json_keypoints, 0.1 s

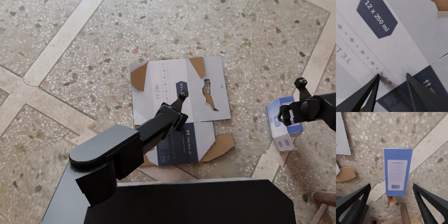R 388 -410 144, 3 2 -100, 13 -99 -1, 94. L 430 0 25, 22 -16 -96, -56 -83 1, 59. Camera 226 64 950, 23 -5 -97, -5 -100 4
{"right": {"points": [384.6, -411.8, 263.6, 381.0, -352.9, 144.5, 395.8, -466.4, 142.9]}, "left": {"points": [403.8, 18.5, 140.2, 407.9, -33.2, 24.9, 451.9, 32.6, 24.2]}}

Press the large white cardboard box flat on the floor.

{"right": {"points": [378.2, -417.1, 235.5, 372.3, -363.3, 115.6, 385.4, -470.5, 115.5]}, "left": {"points": [403.7, 19.3, 149.8, 407.7, -31.1, 33.9, 451.9, 35.6, 34.0]}}
